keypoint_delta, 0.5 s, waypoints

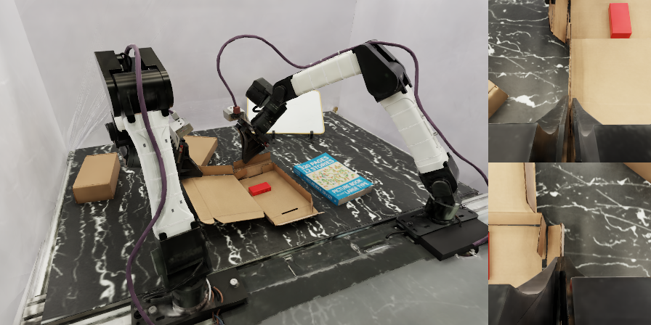R -1 445 787, -66 68 -31, -43 -1 90, 1. L -126 435 696, 86 30 42, 44 -1 -90, 1. Camera 506, 0 51 86, 100 0 0

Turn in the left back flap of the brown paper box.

R498498489500497499503498490 L501500499498496506501496498
